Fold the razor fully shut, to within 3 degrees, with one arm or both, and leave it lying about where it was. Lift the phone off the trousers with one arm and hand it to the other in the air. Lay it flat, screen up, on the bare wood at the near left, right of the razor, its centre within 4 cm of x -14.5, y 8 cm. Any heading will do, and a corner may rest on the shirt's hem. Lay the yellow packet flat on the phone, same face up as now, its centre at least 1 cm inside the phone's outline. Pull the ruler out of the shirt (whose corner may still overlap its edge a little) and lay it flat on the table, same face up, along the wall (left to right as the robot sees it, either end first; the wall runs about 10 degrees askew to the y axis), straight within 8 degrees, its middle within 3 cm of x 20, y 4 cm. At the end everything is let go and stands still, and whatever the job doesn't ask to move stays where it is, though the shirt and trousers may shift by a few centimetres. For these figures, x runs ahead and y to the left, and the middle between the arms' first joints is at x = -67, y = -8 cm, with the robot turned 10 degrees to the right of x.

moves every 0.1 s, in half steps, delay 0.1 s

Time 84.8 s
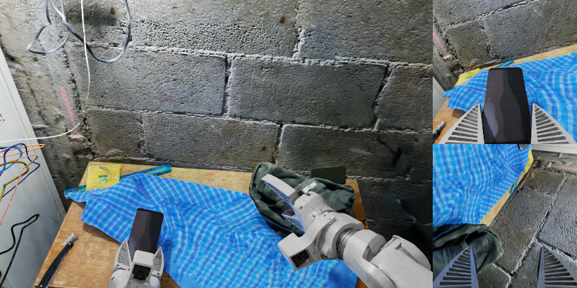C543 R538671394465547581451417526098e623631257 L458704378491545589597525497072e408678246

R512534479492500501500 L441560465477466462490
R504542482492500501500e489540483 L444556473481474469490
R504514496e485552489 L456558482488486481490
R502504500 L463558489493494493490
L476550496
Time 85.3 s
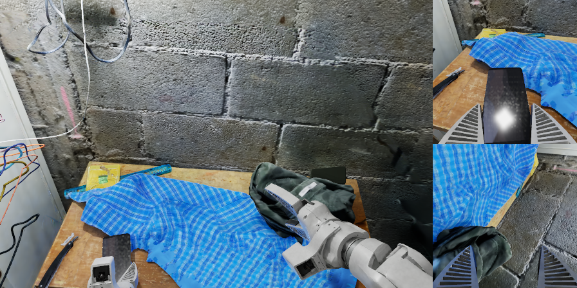C543 R540675391464549580451418528098e621637253 L443718373485561578598501518072e423680233

Re486540495 L482542498
Re479556494 L492530499
R500496502 L496522498
L500514498
Re476552496 L500510498
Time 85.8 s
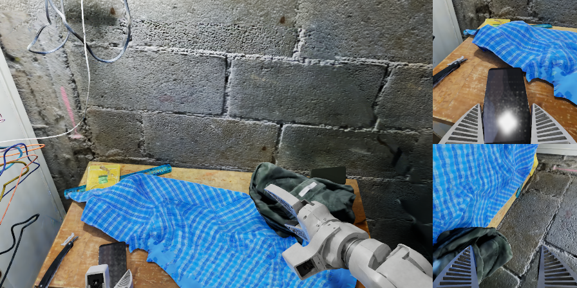C543 R540675391464549580451418529098e619642252 L440725372486562577598500518072e419679231

Re476552496 L502508498500500500524
L502506498500500500524
R504500502 L500504498500500500523
R504500502 L500504498500500500505
L500504498
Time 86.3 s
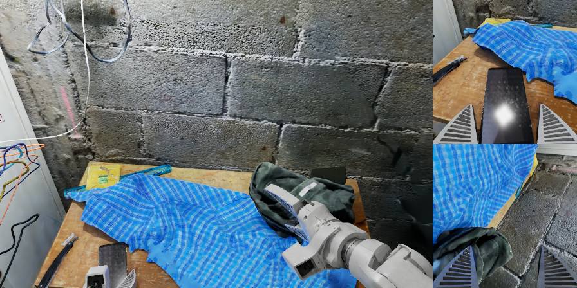C543 R540675391464549580451418529098e617647251 L440726372486561578598500518094e419678230

L500504498
hold
hold
hold
hold
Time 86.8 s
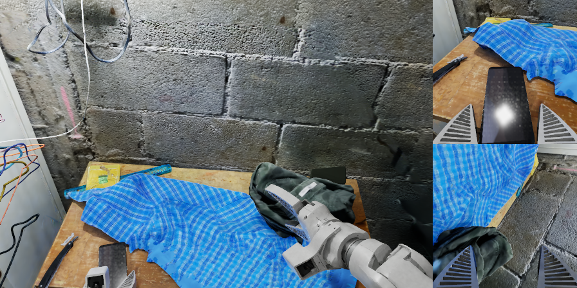C543 R540675391464549580451418529098e616649251 L440726372486561578598500518094e419678230

hold
L500482502
L500466502
L494452525
L490448545504502500500
L481446580508504499500
L476454600508506499500
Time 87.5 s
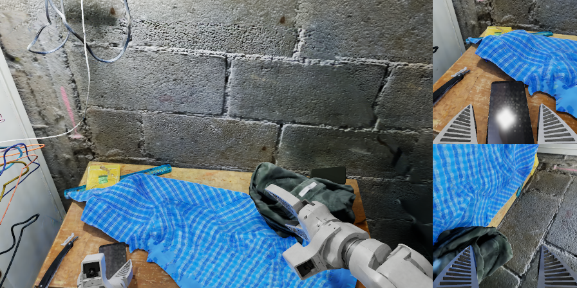C543 R540675391464549580451418529098e616649251 L438719376485561578598501518094e421680235

L473460615506504501507
L472464619506504501507e463500613
L470468621504504500516e453490614
L456470622504502502514
L458474622500504500514
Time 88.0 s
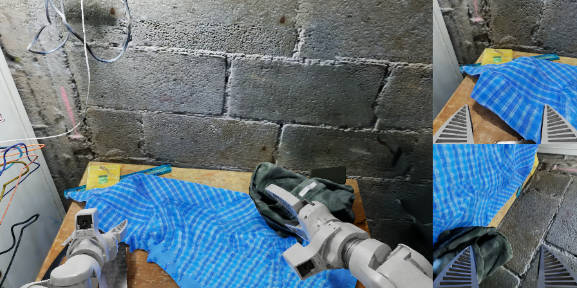C543 R540675391465549580451418529098e616649251 L430712405488558581599501514109e414681262

L458478622496504498508
L456480620490504499505
L456482618488504497500e453426632
L460482602490504497500e451420610
L453480586492502501500
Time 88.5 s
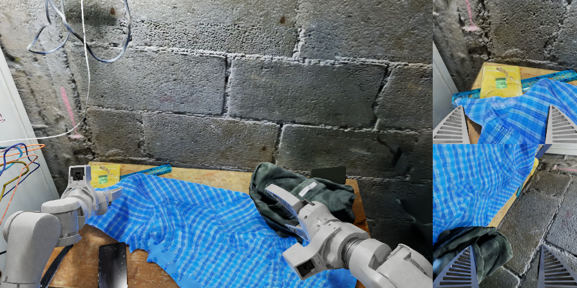C543 R540675391465549580451418529098e616649251 L420711432492565576599500510119e406671290

L478482550
L492482521
L500492504
L502496502
L502496502
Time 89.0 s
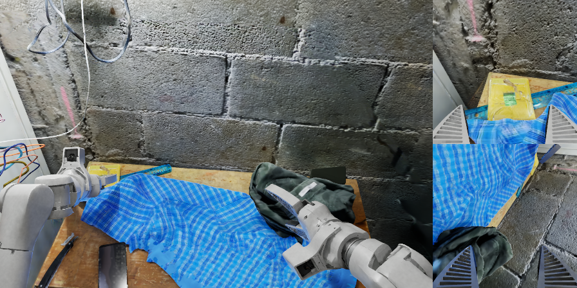C543 R540675391465549580451418529098e616649251 L415709441492567574600501510119e402663300

L504496502
hold
hold
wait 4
L500510518
L499520538
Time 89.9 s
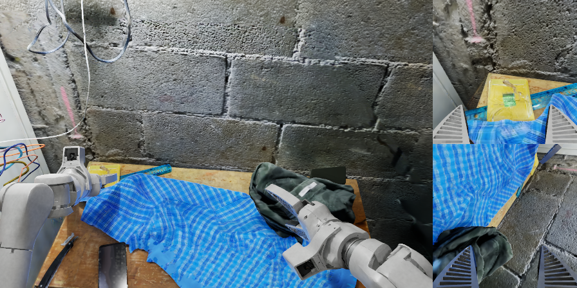C543 R540675391465549580451418529098e616649251 L416709441493567574600501509119e403662302

L493524561
L490526575
L488528573
L487524565
L488526551
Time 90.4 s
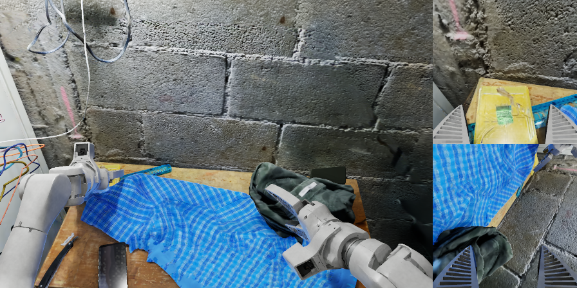C543 R540675391465549580451418529098e616649251 L417719455493567574600500509119e405655311

L493524539
L494520527
L496518518
L495512512
L497508508
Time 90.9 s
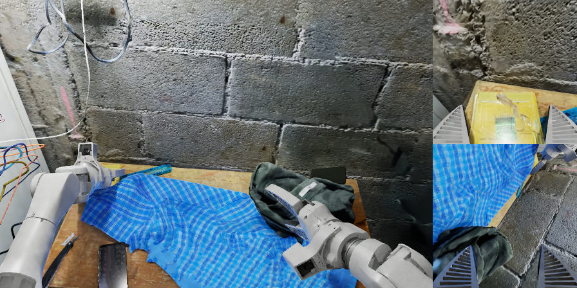C543 R540675391465549580451418529098e616649251 L416725462493567574600500509119e408651317

L497502506502500502460
L496500504502500502460
L496498502502500502460
L498500502500500502460
L498500502500500502460
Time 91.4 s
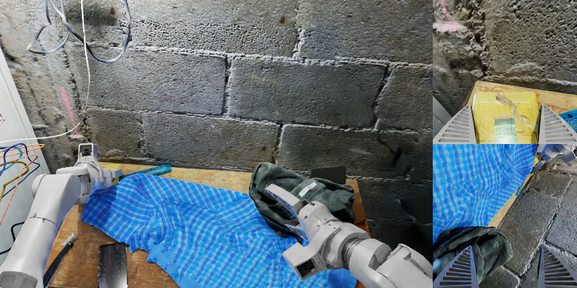C543 R540675391465549580451418529098e616649251 L416726463493567574600500510098e409650318

L496498502500500502460
hold
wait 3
L500494506
L499490512
L499476514
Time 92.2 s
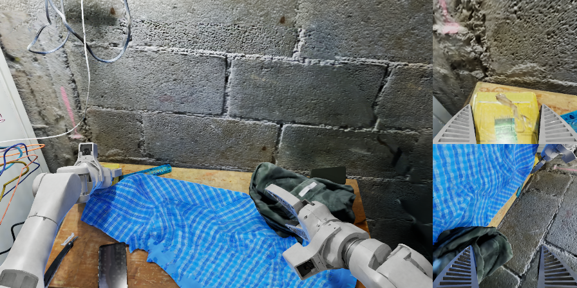C543 R540675391465549580451418529098e616649251 L415726463492567574600501510098e409650319

L499464516
L502450500
L501438486
L508444455502500498490
L512456429
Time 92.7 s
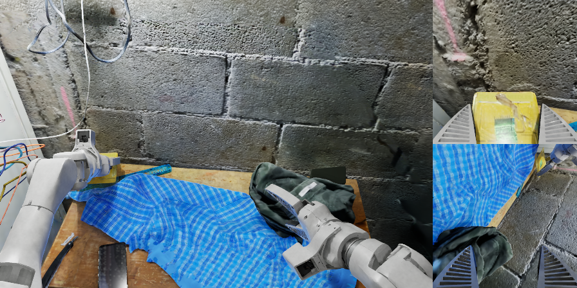C543 R540675391465549580451418529098e616649251 L415713464492566575599501510098e408650317

L523482396502498502490
L532498379506498501490
L549518365508498499490
L546522360508498501490
L550526357506498500490e497560372
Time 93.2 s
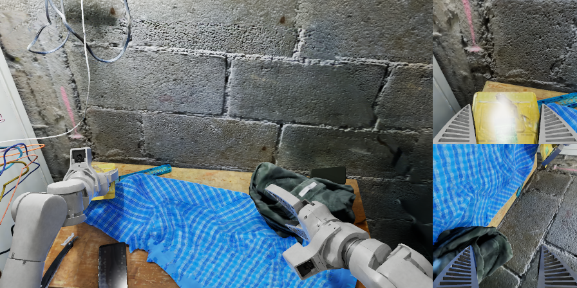C543 R540675391465549580451418529098e616649251 L420706439488559580599501514098e406668295

L544526360504496498490e497544374
L537524362500496500490
L541526364496496498490
L540532372494496499490
L540538380492498497490
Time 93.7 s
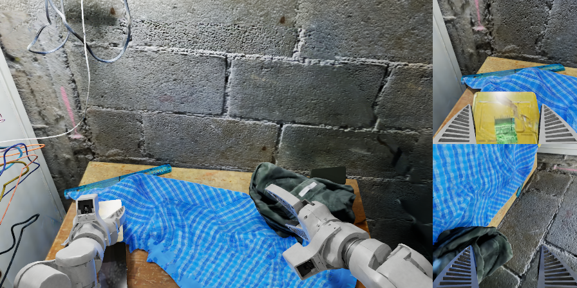C543 R540675391465549580451418529098e616649251 L430709407485557581598501518098e409679267

L532544403490500497490
L524546422488500497490e531510437
L516546447490500497490e531510459
L511544465492500497490
L504536482
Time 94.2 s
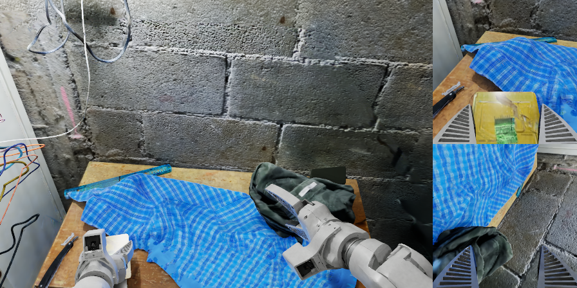C543 R540675391465549580451418529098e616649251 L436718389486563576598500518098e414682252

L501530492
L498518496
L498512496e514504497
L500506496498500502517e516506499
L503506494496500500517
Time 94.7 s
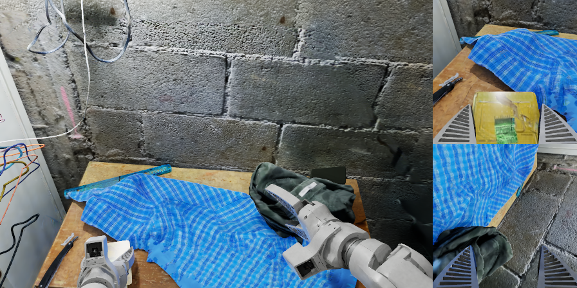C543 R540675391465549580451418529098e616649251 L436724387486564575598500518098e415682249

L500502498498500500516
L502500498500500498505
hold
hold
hold
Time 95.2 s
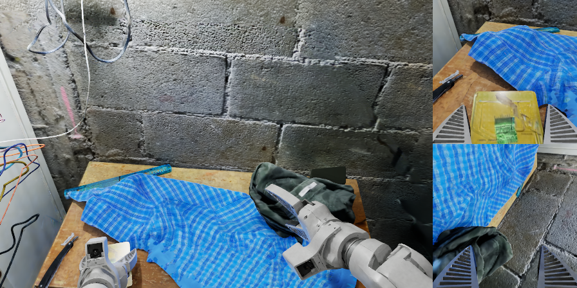C543 R540675391465549580451418529098e616649251 L436724386486565575598501518114e416682249

hold
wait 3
L500484502
L498466504
L490450527506500501500
L482444546510498503500
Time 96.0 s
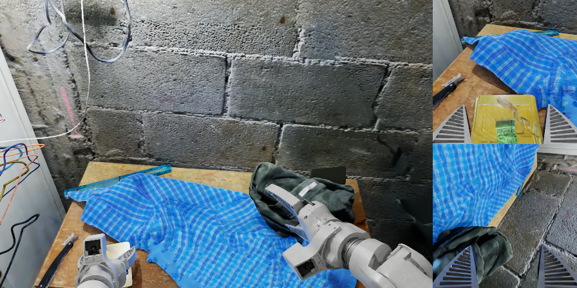C543 R540675391465549580451418529098e616649251 L436721386486565575598500519114e417683250

L468452573512496505492
L456462594512494505492
L443470605510490503476
L439476605506490503482
L439484607502490502472
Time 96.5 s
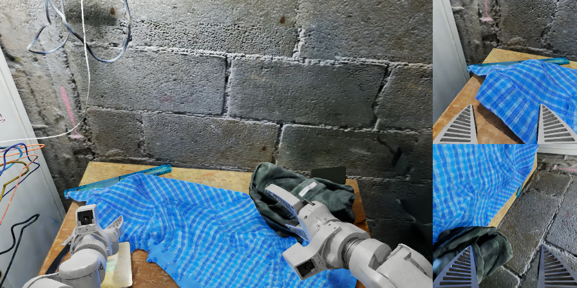C543 R540675391465549580451418529098e616649251 L429712404482558579597500523094e415682263

L439488609500490502482
L437494614498488500476
L437500614496486498487
L443508605496486500485
L452514598496490500493
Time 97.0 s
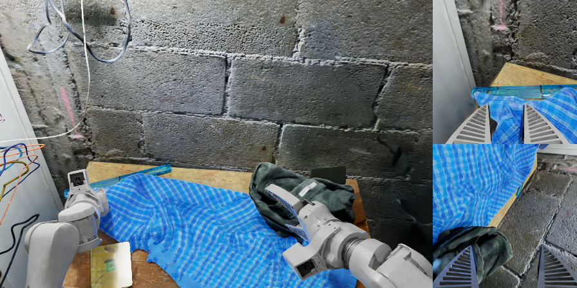C543 R540675391465549580451418529098e616649251 L413714432474561575594500533047e415676289

L468524577498494500495
L471526563
L482532544
L485528531
L490522519
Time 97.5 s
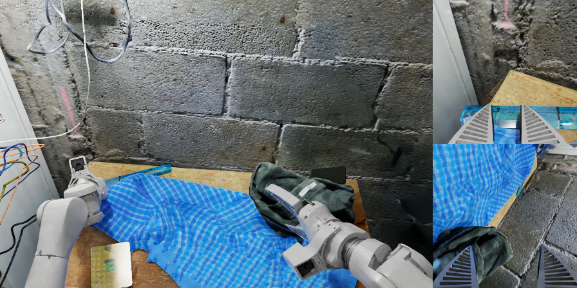C543 R540675391465549580451418529098e616649251 L408722447472562573593499536040e415668303

L491518511
L492512505
L494508502
L494502502
L494500500
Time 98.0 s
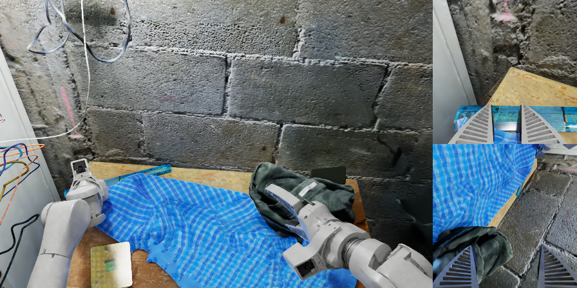C543 R540675391465549580451418529098e616649251 L407725449472562573593499536040e415667304

L496500500
L496500500
hold
hold
hold
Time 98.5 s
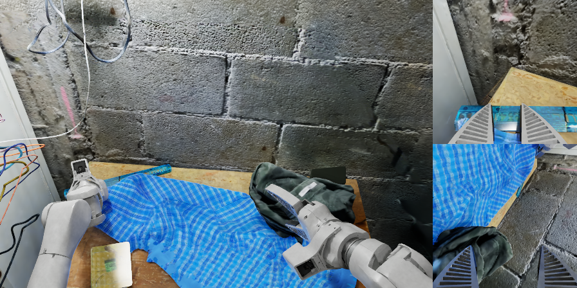C543 R540675391465549580451418529098e616649251 L407726449471562573593500536040e415667304

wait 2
L503500508500504500500
L505502516502510500500
L506504522504514502500
L506504524504514502500
L506504526502516500500
L508504525502516500500
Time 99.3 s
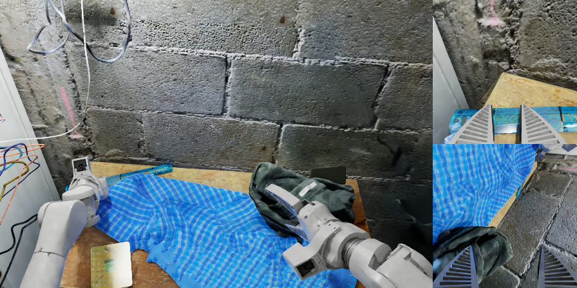C543 R540675391465549580451418529098e616649251 L409726455479559578596500527040e411665306

L506502526502516502500
L508500525504516502500
L508500525504516500500
L506502528502516500500
L508500525502516502500
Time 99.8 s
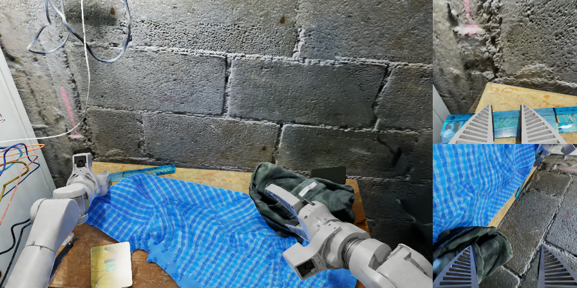C543 R540675391465549580451418529098e616649251 L412726461490557582599500512040e408660309

L512500523502514502500
L519500516502512500500
L527500512502508500500
L533500509502506500500
L541504507500506498500
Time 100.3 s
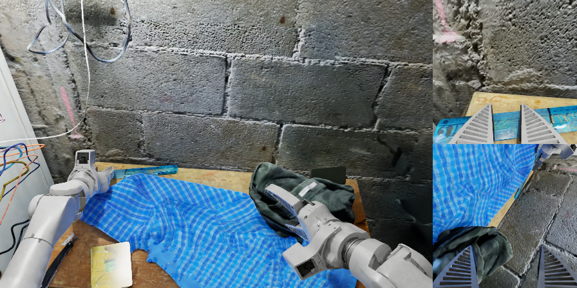C543 R540675391465549580451418529098e616649251 L416725466498555583600501501040e407655313

L543506506500506498500
L541508505500506500500
L530508501
L526506500500504498500
L526508500
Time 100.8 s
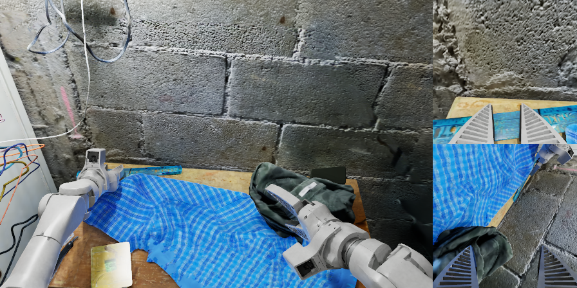C543 R540675391465549580451418529098e616649251 L423726468501554584600501498040e409655314

L526506500498504498500
L524508498
L516508497
L514508497
L516508497498502500500
